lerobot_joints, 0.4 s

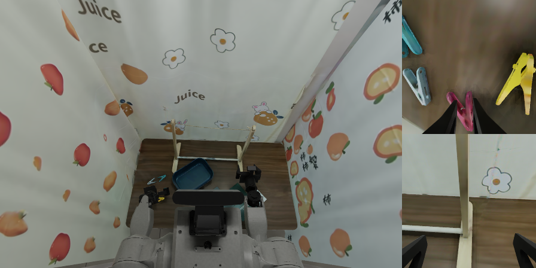R joints 31 -4 -2 126 -3 -26 1, 450 -234 159, 94 2 -34, 3 -100 1, 89. L joints -33 16 5 -124 -74 20 69, 320 321 30, 37 9 -93, -89 -24 -38, 17. Camera 45 13 1304, 47 2 -88, 2 -100 -1
{"right_j1.pos": 30.5, "right_j2.pos": -3.7, "right_j3.pos": -1.7, "right_j4.pos": 125.9, "right_j5.pos": -3.2, "right_j6.pos": -25.5, "right_j7.pos": 0.6, "right_grip.pos": 99, "left_j1.pos": -33.4, "left_j2.pos": 16.3, "left_j3.pos": 5.2, "left_j4.pos": -124.4, "left_j5.pos": -73.9, "left_j6.pos": 19.8, "left_j7.pos": 68.6, "left_grip.pos": 19}

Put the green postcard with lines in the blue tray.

{"right_j1.pos": 30.5, "right_j2.pos": -3.7, "right_j3.pos": -1.7, "right_j4.pos": 125.9, "right_j5.pos": -3.2, "right_j6.pos": -25.5, "right_j7.pos": 0.6, "right_grip.pos": 99, "left_j1.pos": -39.7, "left_j2.pos": 15.1, "left_j3.pos": 8.7, "left_j4.pos": -132.3, "left_j5.pos": -74.0, "left_j6.pos": 18.7, "left_j7.pos": 58.6, "left_grip.pos": 21}
